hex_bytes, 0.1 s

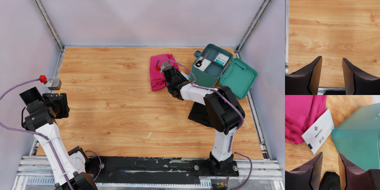R 209 898 613, 25 55 80, 65 -71 29, 27. L -354 771 379, -2 70 71, 100 1 2, 37. Camera 979, -1 87 50, 100 1 0

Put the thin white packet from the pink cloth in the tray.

7FB7E97F1801837717B2F800800800800800800914
